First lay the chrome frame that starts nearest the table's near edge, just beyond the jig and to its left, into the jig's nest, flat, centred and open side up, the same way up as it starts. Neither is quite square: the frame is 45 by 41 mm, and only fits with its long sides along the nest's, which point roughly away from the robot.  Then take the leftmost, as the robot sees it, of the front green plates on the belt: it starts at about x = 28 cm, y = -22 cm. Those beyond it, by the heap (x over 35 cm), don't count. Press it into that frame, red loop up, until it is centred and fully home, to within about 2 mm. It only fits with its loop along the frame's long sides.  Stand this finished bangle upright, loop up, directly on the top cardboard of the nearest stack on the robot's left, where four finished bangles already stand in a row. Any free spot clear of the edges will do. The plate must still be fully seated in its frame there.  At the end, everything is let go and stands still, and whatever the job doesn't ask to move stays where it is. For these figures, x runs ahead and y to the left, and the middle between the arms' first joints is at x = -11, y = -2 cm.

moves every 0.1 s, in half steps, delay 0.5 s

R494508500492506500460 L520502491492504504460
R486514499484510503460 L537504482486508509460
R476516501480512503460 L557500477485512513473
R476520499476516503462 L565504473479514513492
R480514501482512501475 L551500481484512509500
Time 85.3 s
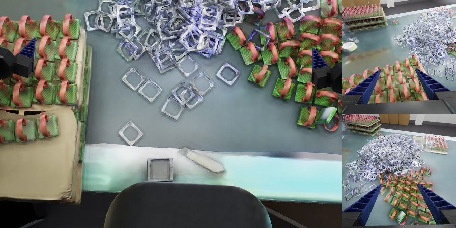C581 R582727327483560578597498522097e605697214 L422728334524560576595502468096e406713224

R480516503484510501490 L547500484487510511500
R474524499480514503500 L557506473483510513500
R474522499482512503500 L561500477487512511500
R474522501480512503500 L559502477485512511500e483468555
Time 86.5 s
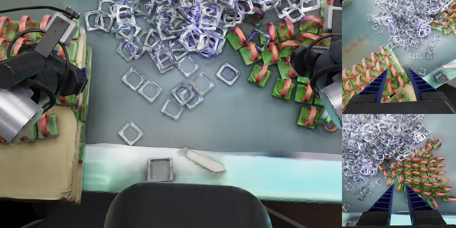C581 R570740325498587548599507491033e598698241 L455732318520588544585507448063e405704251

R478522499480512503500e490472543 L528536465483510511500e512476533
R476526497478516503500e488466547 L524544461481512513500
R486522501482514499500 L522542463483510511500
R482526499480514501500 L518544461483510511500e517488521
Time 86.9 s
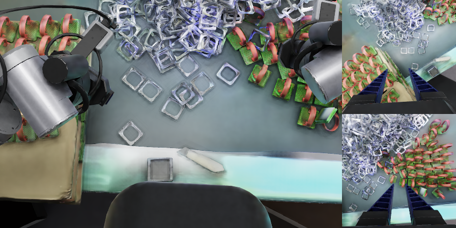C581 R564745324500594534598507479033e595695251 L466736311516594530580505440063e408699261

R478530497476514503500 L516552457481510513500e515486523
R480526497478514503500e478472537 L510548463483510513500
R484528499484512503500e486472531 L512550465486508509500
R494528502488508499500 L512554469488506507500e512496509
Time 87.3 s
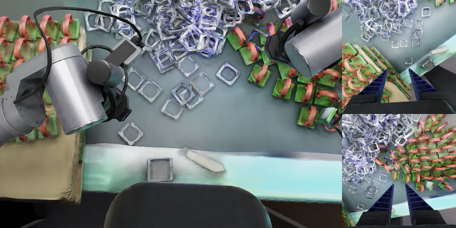C581 R560751324501598518594505467033e589691261 L472746302510598515574503433063e413696268

R490528499488508501500 L510552469488506507500e509490514
R490516501494504500500 L499528488494504506500
R494514500 L502526492
R494514502e504488506 L506530494
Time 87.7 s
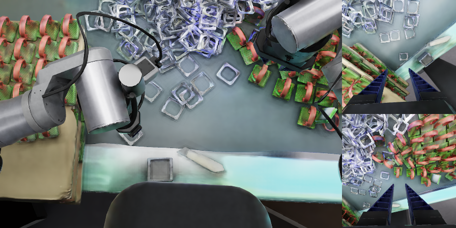C581 R556756324500600506591502459033e584689266 L475755295503600505570501429063e416695271

R496514500e506484506 L503530490e495484510
R504510502 L502524494e493476516
R500510500 L496518502
R498508500 L498516498
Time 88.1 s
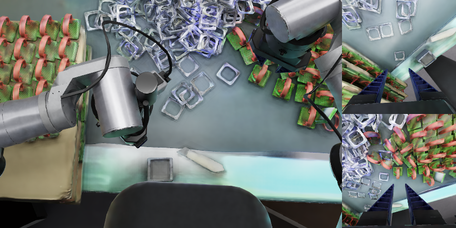C581 R554760323500600501590500456033e581688269 L476762291500600500568500427063e418694272

R496508500 L500514498
R498508500 L502514496e498490508
R498508500e504490504 L502514496e499486510
R498508500e504488504 L498512500
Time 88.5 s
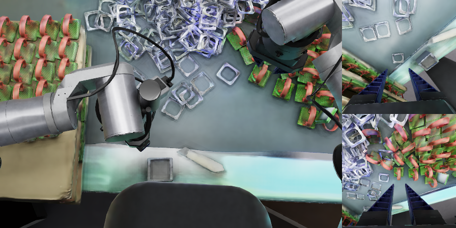C581 R554763323500600501590500456033e581687269 L477768290500600499568499427063e418693273

R504502502 L498508500
hold
hold
hold
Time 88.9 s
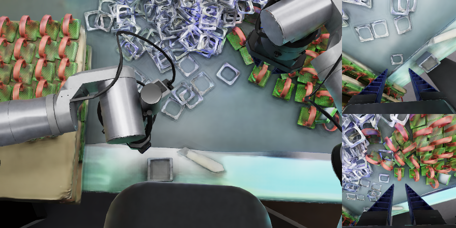C581 R552765323499600500590501456033e581687270 L477770289500600499568499426063e418693273

hold
hold
hold
L502510502
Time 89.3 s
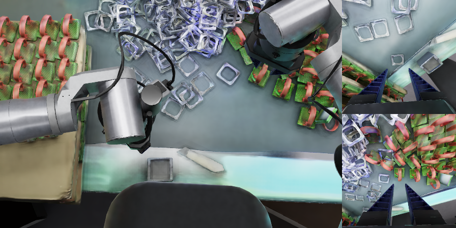C581 R553765323500600501590500456033e581686270 L477771289500600499568499427063e418692274

L502520504500498500500
L500528502
L500530502500498500500
L500520502
L500514500
L500514500500498500500
L500514500
L500514500
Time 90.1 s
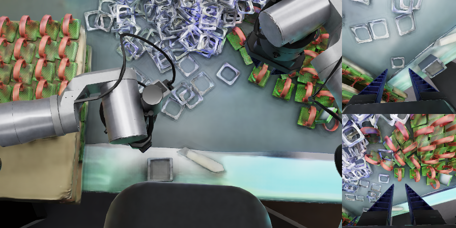C581 R553765323500600501590500456033e581686270 L478776290500600499569499427063e419694273

L500512500
L498512498
L500510500
L500510500
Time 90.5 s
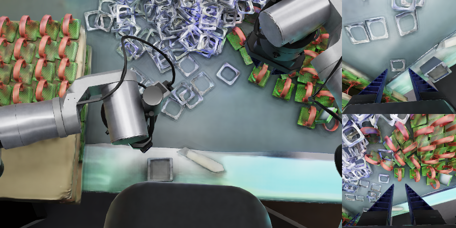C581 R553765323500600501590500456033e581686270 L478779290500600499570499428062e420695272

L500506500
hold
hold
hold
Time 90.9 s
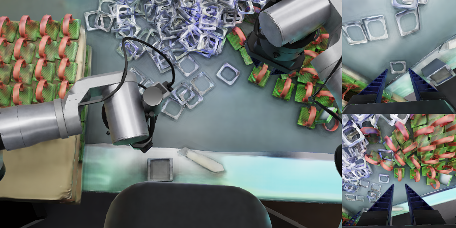C581 R553765323500600501590500456033e581686270 L478782290500600499570499428062e420696272

L500500500500500500472
L500500500500500500472
L500500500500500500485
L500500500500500500492
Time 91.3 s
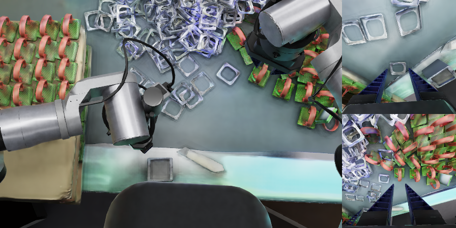C581 R553765323500600501590500456033e581686270 L478782290500600499570499428062e421696272

L500500500500500500492
L500498500500500500492
hold
hold
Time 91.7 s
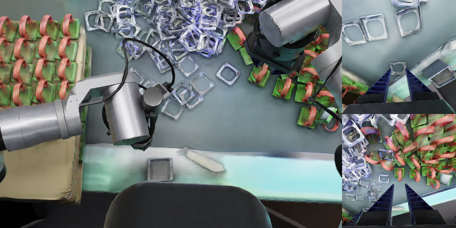C581 R553765323500600501590500456033e581686270 L478782290500600499570499428044e421696272

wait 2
L500492500
L500486500
L502474498500510500490
L502464500502518500490
R502508500 L510456493502528498490
R502518500 L517452483500536500490
R504526498498502500500 L527464471500538500490
R502530496 L534478462502538500490
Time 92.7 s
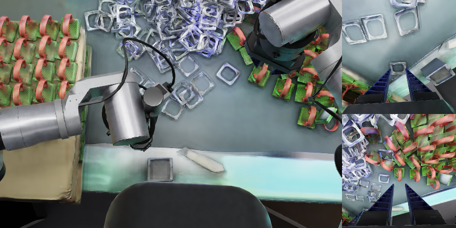C581 R553765323500600501590500456033e581686270 L478779289500600499566499425044e420694273

R502526496 L536492456500538500490
R502522496498502500500 L538498458500540500490
R502522496 L532502462502536500490
R502522496 L528500467502530500490e529490513
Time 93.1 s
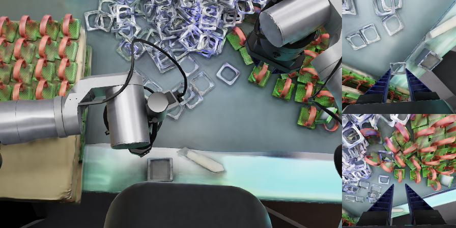C581 R553767324500600501589500455033e581686270 L481771286500600499548499412044e422692275

R500520496 L523500473500524500490e525486515
R500514496 L513500487500512500490
R500510496 L509500490500508500490
R500510496 L511500487500508500490
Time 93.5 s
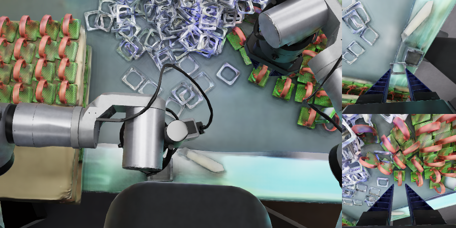C581 R553771324500600500589500454033e579688270 L489770277500600499522499403044e427692277

R500510496 L513500487500508500490
R500508496 L510500491502506500490
R500508496 L508500494502506500490e512488509
R500508496 L508500492e513486511
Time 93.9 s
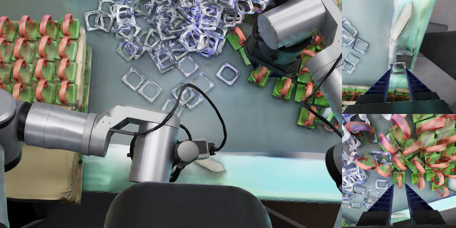C581 R553773324500600500589500454033e578688270 L492770273500600499511499401044e431691279

R500508496 L510500493500506500490
R500508496 L510502491
R500508496 L506502496
R500506496
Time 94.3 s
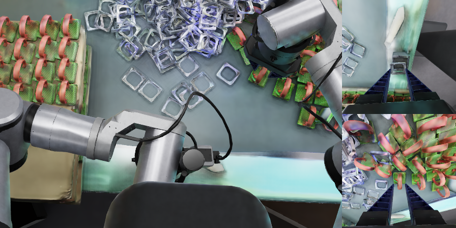C581 R553774324500600500589500454033e578689270 L494770270500600499507499400044e434691279

R500504496
R500504496
R500504496
R500504496
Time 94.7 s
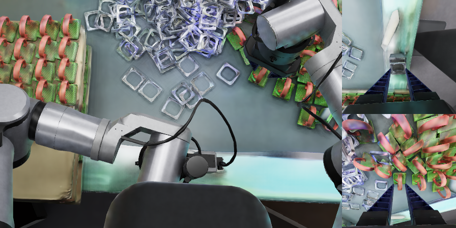C581 R553775324500600500589500454033e578689270 L495770268500600499504499400044e435690280

hold
hold
hold
hold
L498502502500502500490
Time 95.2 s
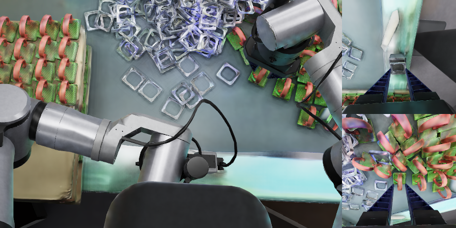C581 R553775324500600500589500454033e577689270 L495770269500600499504499400044e436690280

L498506500500504500490
L498508500
L498508500500504500490
L498510500
L498512498
L498510498
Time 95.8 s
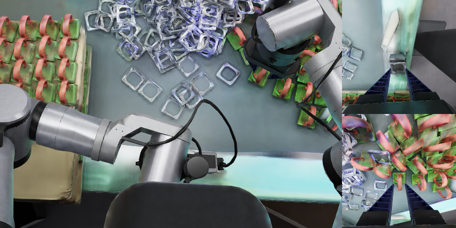C581 R553776323500600500589500454033e577689270 L495771269500600499502499400044e436690280

L500508498
L500506498
L500504498
hold
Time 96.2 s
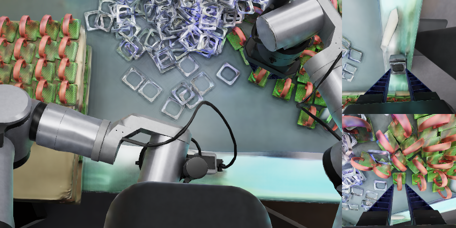C581 R553776323500600500589500454033e577689270 L495773269500600499501499400044e436691280

hold
hold
hold
L500500498500500500514
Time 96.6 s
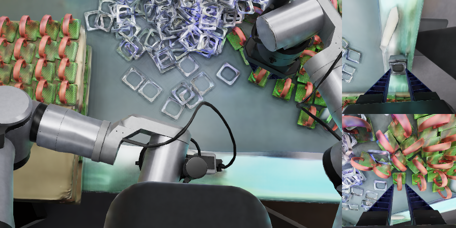C581 R553776323500600500589500454033e577689270 L495774269500600499501499400044e436691279

L498500500500500500513
R500500500500500500467 L498490498500490500508
R500500500500500500467 L498480498500480500500
R500500500500500500482 L498464498500472500500
R500500500500500500490 L496452498500466500500
R500500500500500500490 L492438500500464498500
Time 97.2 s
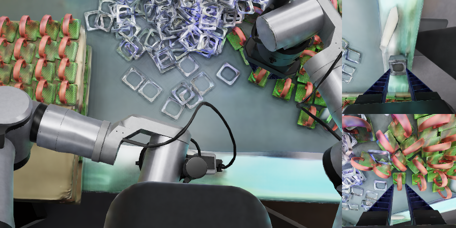C581 R553776323500600500589500454033e577689270 L495774269500600499501499400055e435691279

R500500500500500500490 L490430501500464498500e487460521
L494454502502480500500e497458522
R500486498 L488456505504482500500
R500470498 L474444499500470500500
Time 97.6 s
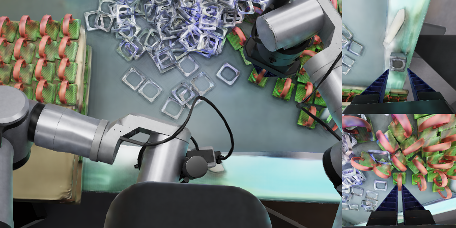C581 R553776323500600500589500454011e577689270 L494766268500600499525499403055e434689281

R500476502 L484458503500482498500e483456515
R492460496 L474464503502480498500e473448515
R485436489 L454454504502468502500
R471446475502496502490 L452458502502470500500
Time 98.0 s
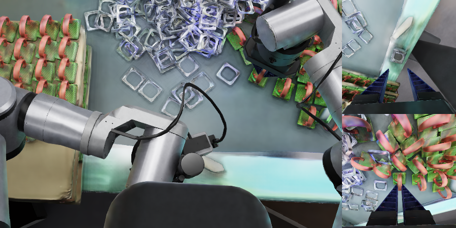C581 R553775323500600500589500454011e578689270 L492757268500600499542499409055e432683283

R456466464502492500490 L456470502502474500500
R454478456502490500490 L456478498500476500500e452454496
R454488456502488500490 L454482500500478500500e450450493
R454498454500486500490e508494500 L450486505502478500500
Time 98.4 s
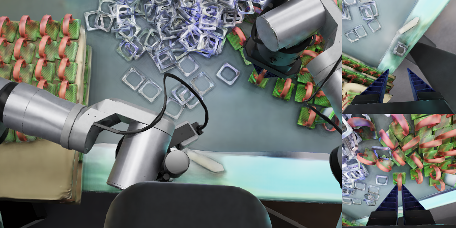C581 R551765320500600499589500454011e581688269 L484746268500600499562499421055e424675284

R447502451500486500490e504490504 L452488500500476500500
R452498456502486500490 L452490498500476500500
R450498455500484502490 L452490500500476500500
R448500453500484500490 L452492500500476500500
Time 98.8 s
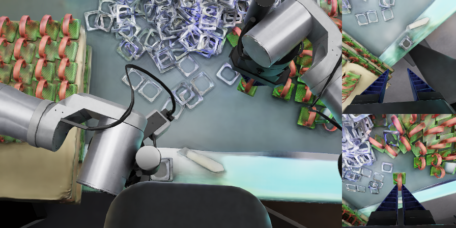C581 R541761311500600500592500461011e583688268 L474742269500600500575500434055e413669282

R447502451500486500490 L452492500500474500500
R447502451500486500490e485492515 L452492498500474500500
R449502451500486500490e483486519 L452492500500476500500
R450498457502484500490 L452492498500476500500
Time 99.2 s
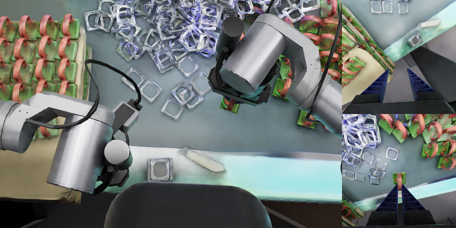C581 R532761302500600500595500469011e583688268 L465740269500600500585500447055e404664277

R446500455500484500490 L452490498500476500500
R448500455500486500490 L452490498500476500500
R450500455502486500490e467492518 L452492500500474500500
R450498453500486500490e463486522 L452492500500474500500
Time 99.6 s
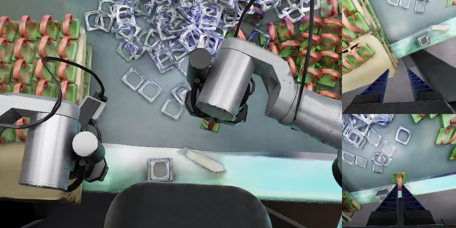C581 R521762292500600500598500479011e578690269 L455739269500600500593500464055e393659269

R452498458500486500490 L456492500500478500500
R469500474500490500490 L472496499500486500500
R477500479502494500490 L476496499500492500500
R477500481e479484515 L476496499500492500500
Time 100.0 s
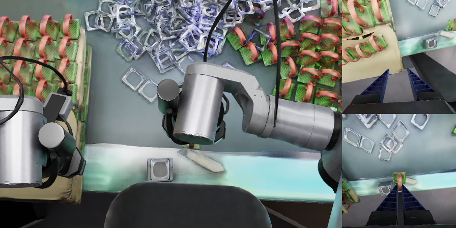C581 R509762280500600500600500490011e571690272 L443737269501600500599499484055e384651258

R475498479500496500490e479478517 L476496501500492500500
R481498487 L482496501500494500500
R483500489500496500490 L484496501
R488500493 L488498501500496500500
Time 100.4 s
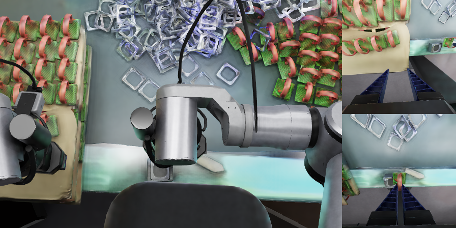C581 R502763274500600500600500496011e565689274 L437736269501600500600499494055e380645251

R492500494 L490498501
R492500494e491480512 L490498501500496500500
R492498494e491478514 L490498501
R492498498502496500490 L490498501
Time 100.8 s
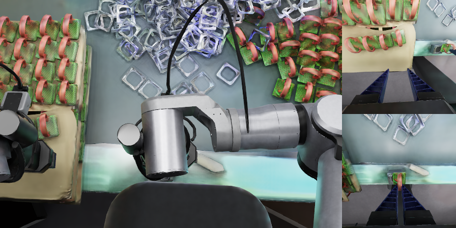C581 R498763270500600500600500499011e562688276 L434736269501600500600499497055e379643247

R492500494 L492498500500496500500
R496498498 L496498500
hold
hold
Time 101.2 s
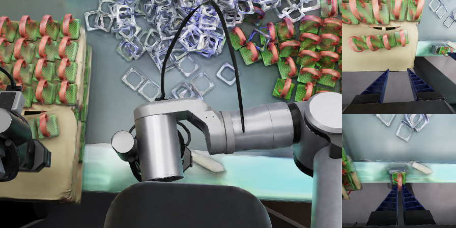C581 R496763269500600500600500499011e559687277 L432735269501600500600499499055e378641245

hold
hold
hold
hold
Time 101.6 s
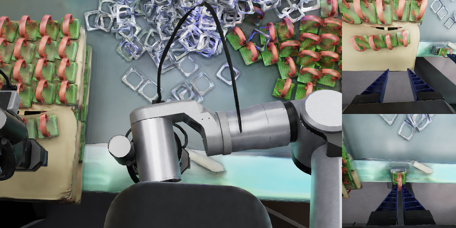C581 R495763268500600500600500501011e558686277 L431735270501600500600499501055e378640244

hold
R498504500
R498508498
R498510496
R498512494
R500512496
R500510496e498494504
R500512498e498494504
R502510502
R502510500
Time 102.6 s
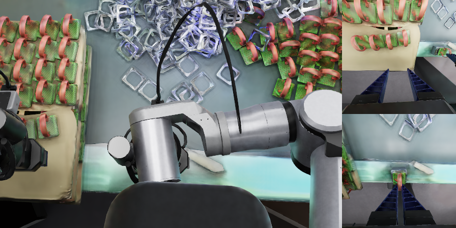C581 R495764268500600501600500501011e558686277 L431735269501600500600499501055e378640244

R502508500
R502508500
R500508500
R502508500
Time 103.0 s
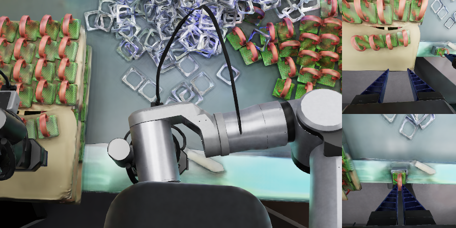C581 R495766268500600501600500500011e558686277 L431735269501600500600499501055e378640244

R502508500
R502510500
R502510500
R502512500
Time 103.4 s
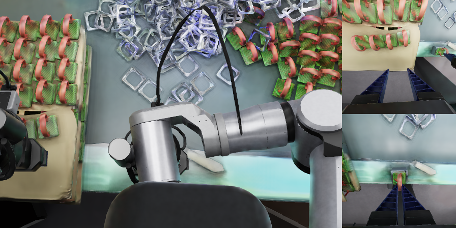C581 R494767268500600501600500500011e558686277 L431735270501600500600499501055e378640244

R502514500
R504514500
R504512500
R500500500
hold
